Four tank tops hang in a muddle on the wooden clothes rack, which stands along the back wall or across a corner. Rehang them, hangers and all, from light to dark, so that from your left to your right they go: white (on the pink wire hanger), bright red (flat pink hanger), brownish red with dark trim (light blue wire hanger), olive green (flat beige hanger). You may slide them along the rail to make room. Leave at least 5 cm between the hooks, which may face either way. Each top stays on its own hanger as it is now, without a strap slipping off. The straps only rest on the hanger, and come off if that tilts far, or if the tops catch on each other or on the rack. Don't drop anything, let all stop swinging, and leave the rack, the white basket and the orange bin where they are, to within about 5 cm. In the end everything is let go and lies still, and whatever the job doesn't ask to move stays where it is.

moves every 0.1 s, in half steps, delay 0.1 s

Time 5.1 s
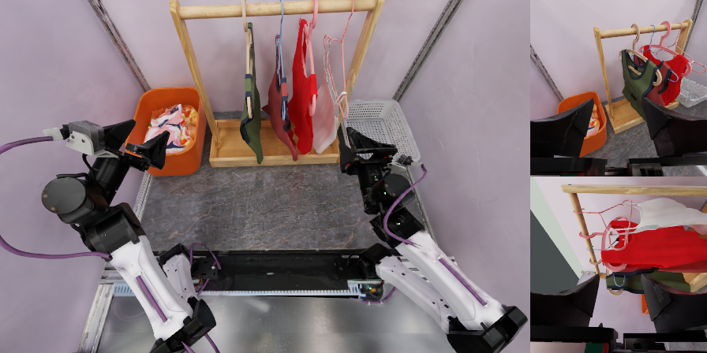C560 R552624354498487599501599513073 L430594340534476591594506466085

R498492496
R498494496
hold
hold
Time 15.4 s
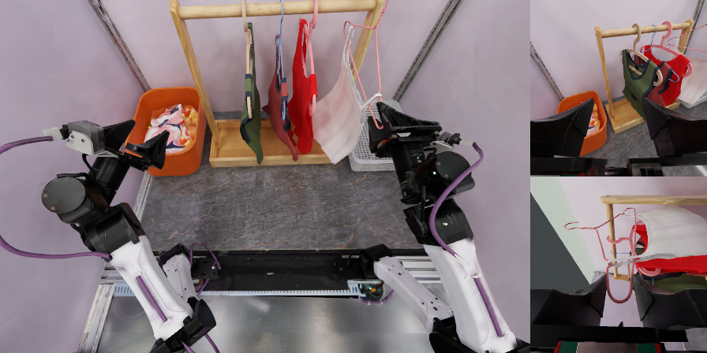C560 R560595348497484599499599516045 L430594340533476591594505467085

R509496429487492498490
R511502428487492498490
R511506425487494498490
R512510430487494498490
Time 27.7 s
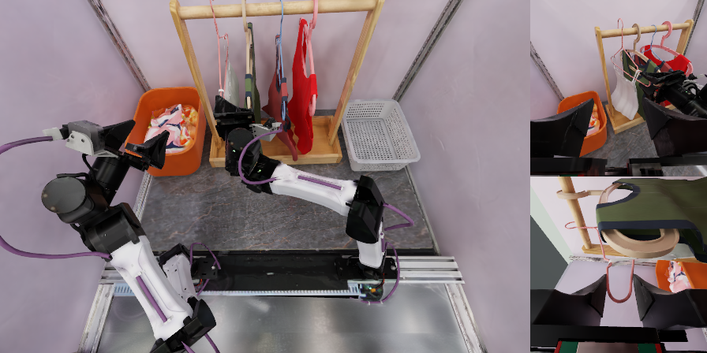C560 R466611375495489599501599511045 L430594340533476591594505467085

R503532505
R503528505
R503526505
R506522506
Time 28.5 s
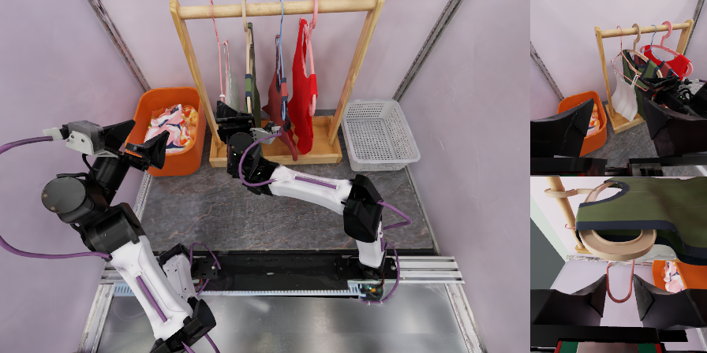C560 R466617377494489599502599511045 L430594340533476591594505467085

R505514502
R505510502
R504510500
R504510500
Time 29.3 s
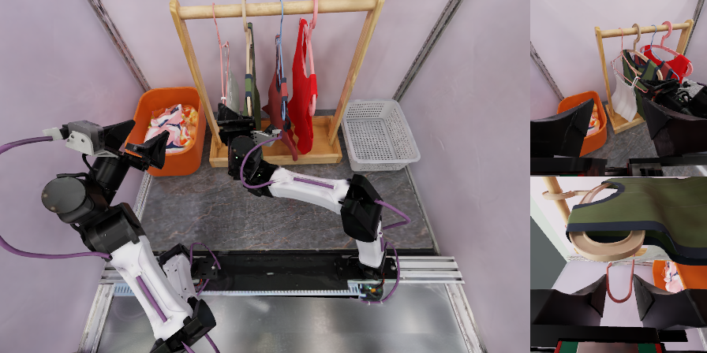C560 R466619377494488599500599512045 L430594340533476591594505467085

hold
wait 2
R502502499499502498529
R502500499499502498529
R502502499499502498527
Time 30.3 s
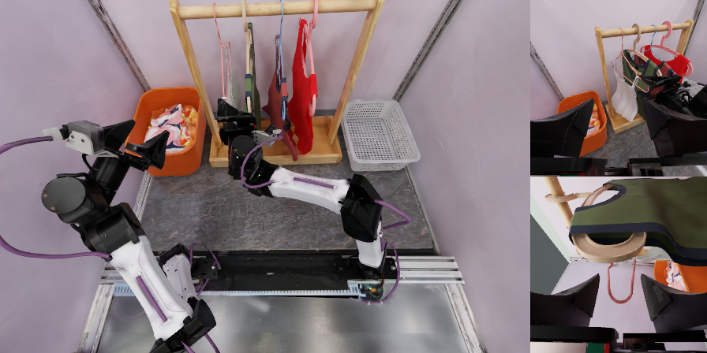C560 R467618377495488599499599512073 L430594340533476591594505467085

R499506489
R498504480
R499504457
R501502440
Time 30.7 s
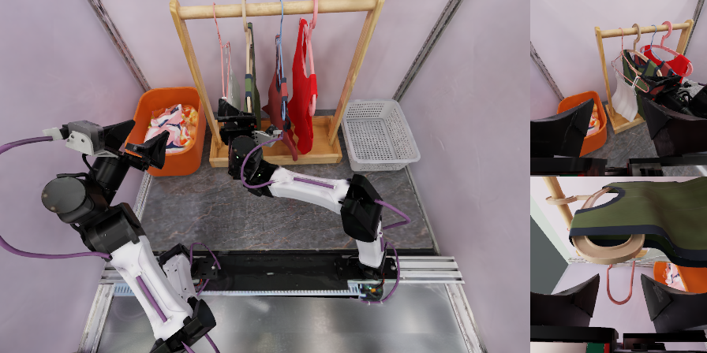C560 R467619377497488599499599512073 L430594340533476591594505467085

R502494417
R507472405
R517464399506500506500
R524466398507502508500
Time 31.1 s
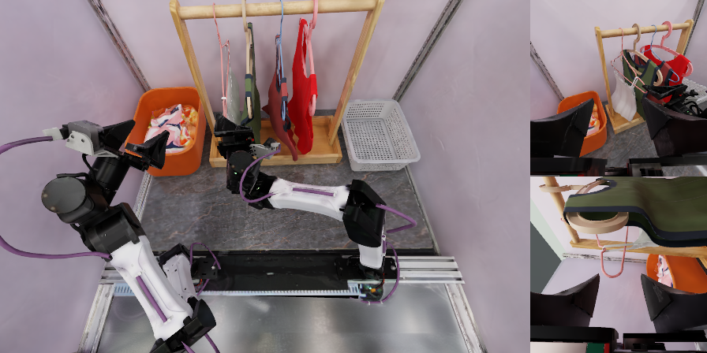C560 R466623367495491599503599510073 L430594340533476591594505467085

R526474406506502506500
R550484425507504505500
R575488445507504505500
R591488461507504505500
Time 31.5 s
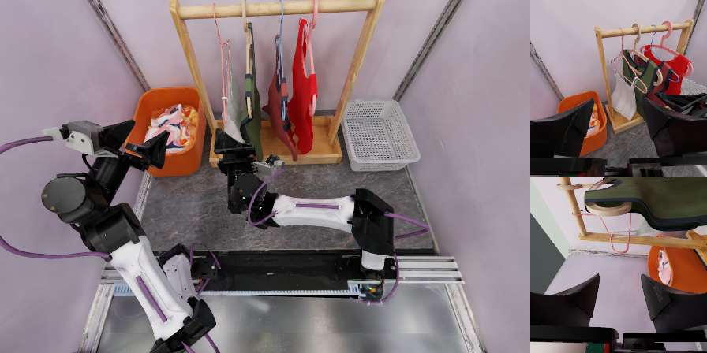C560 R468624354494489599503599511073 L430594340533476591594505467085

R598480478508504507500
R597478490508502507500
R596488500507500505500
R596496509506500503500
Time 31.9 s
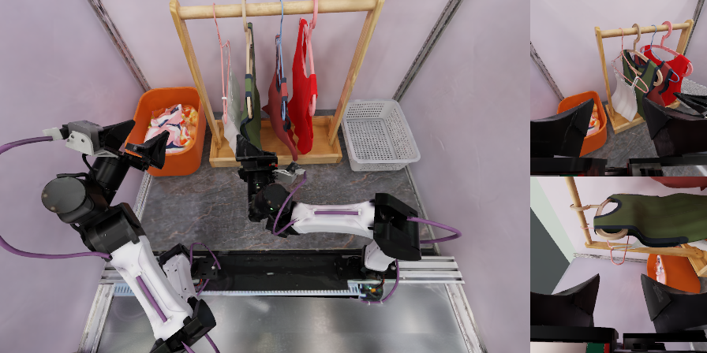C560 R483624350497487599501599513073 L430594340533476591594505467085

R589498508508496502500
R575498504509494504500
R550496500507492505500
R536494503507490505500
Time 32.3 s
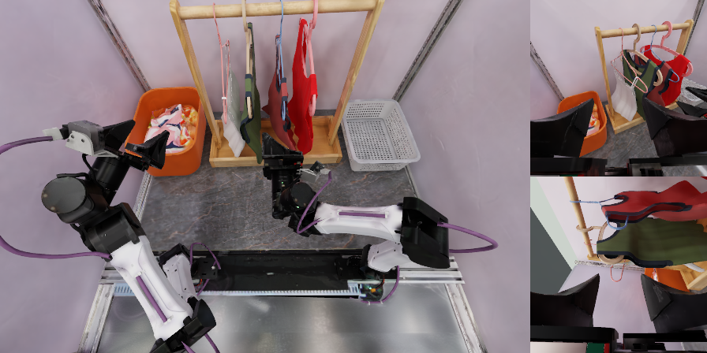C560 R499626353501486599502599514073 L430594340533476591594505467085

R526494506506490503500
R524500507506490499500
R520500507504492498500
R511504503503490496500
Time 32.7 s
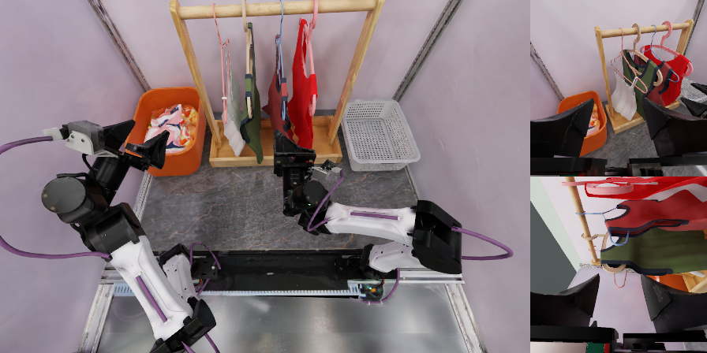C560 R505625354502483599499599517073 L430594340533476591594505467085

R506504503503490496500
R500506500503490496500
R499506503502492495500
R498506505503492496500
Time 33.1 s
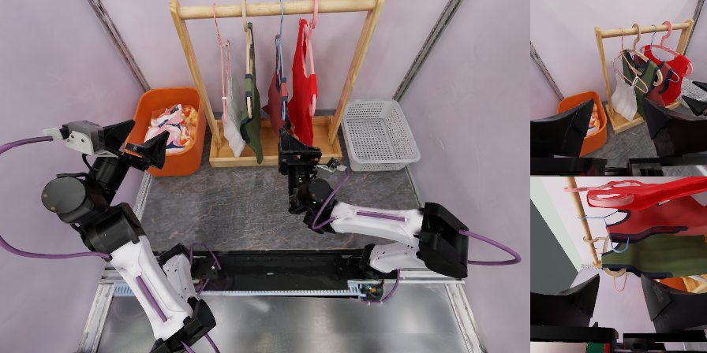C560 R508625356501483598499598517073 L430594340533476591594505467085

R502504508502492495500
R501504506503492496500
R496502502503492496500
R492504498503492496500
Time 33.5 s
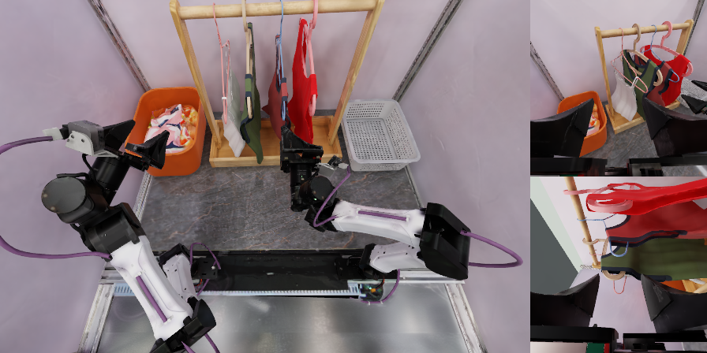C560 R509625357502482598499598518073 L430594340533476591594505467085

R491504496501492497500
R491504496501492497500
R491504496501494497500
R494504497501494497500
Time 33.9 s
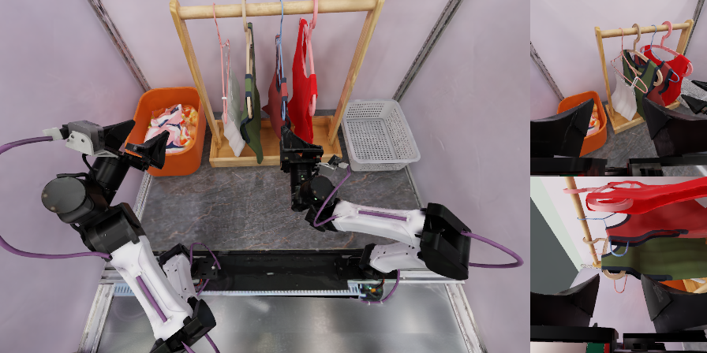C560 R509625357500482598499598518073 L430594340533476591594505467085

R496502497
hold
hold
hold
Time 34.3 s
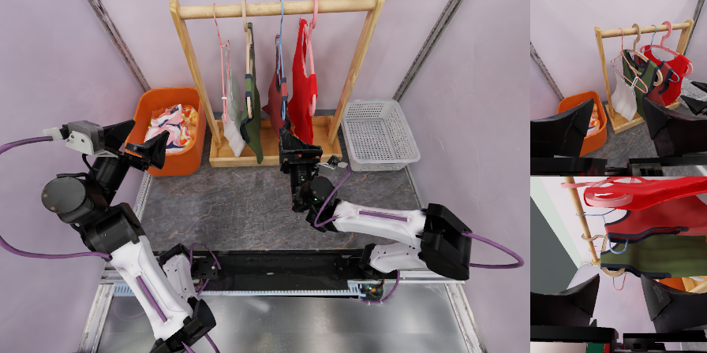C560 R508625357497482598500598518073 L430594340533476591594505467085

hold
hold
R504498511500500500494
R504496520500500500494
R507492542500498500495
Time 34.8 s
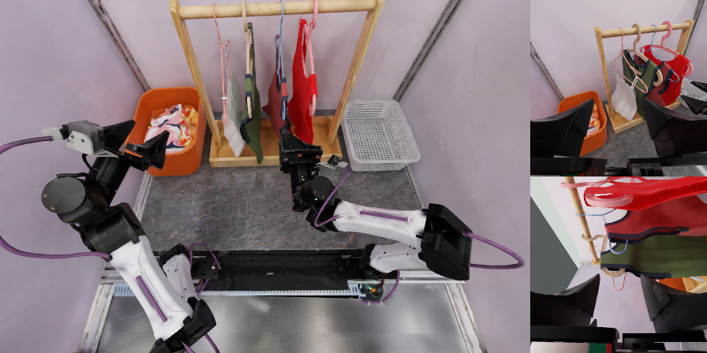C560 R509625358498482598500598518070 L430594340533476591594505467085

R504484557500494500500
R496478559501494502500
R487472555502492504500
R476480548501492502500
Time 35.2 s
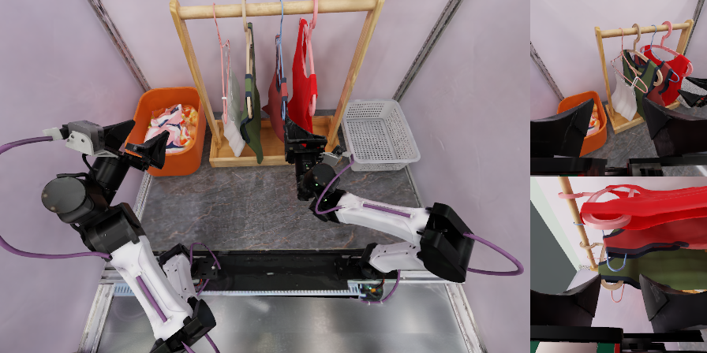C560 R512624366499482598500598518067 L430594340533476591594505467085

R474488548500492500500
R479486548
R482482546
R485484531
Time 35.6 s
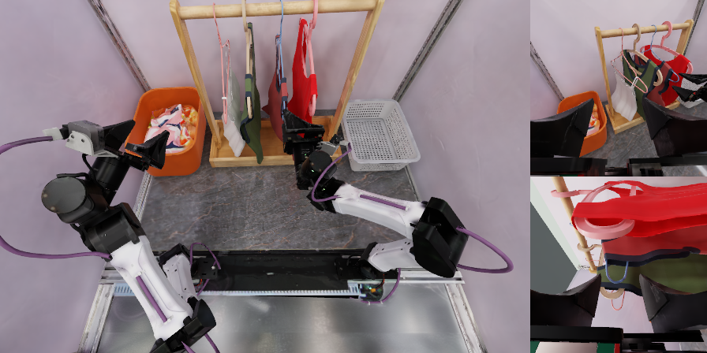C560 R511623373496482598500598518067 L430594340533476591594505467085

R485484527
R486486524
R487484523
R489486522
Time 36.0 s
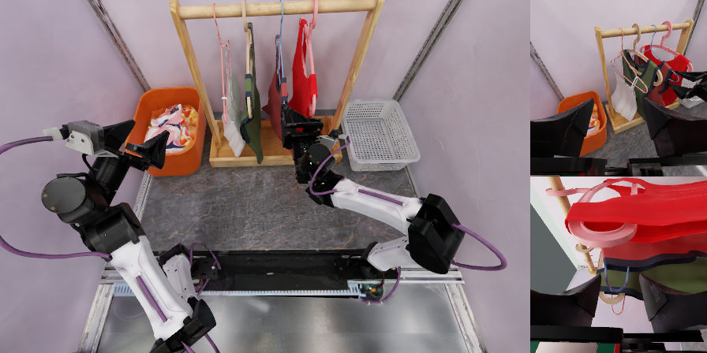C560 R510622376495483598500598517067 L430594340533476591594505467085

R489486522
R490484524
R491484525
R493484524
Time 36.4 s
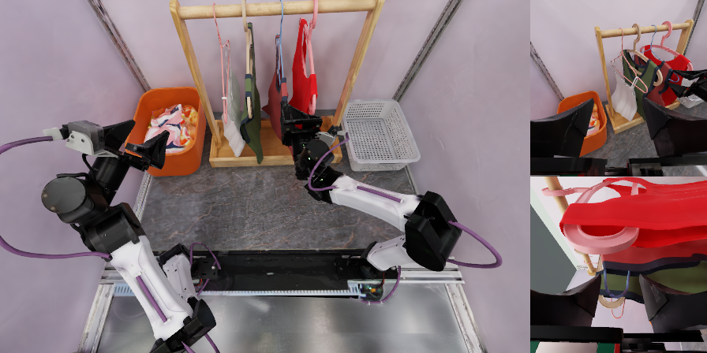C560 R510622379495483598500598517067 L430594340533476591594505467085

R493486520
R493486516
R492486511
R491486509
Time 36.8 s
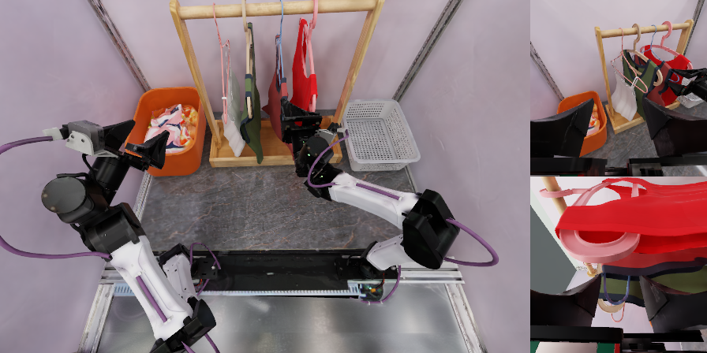C560 R510621381495483598501599517067 L430594340533476591594505467085

R491486509
R493488508
R495490507
R499492503
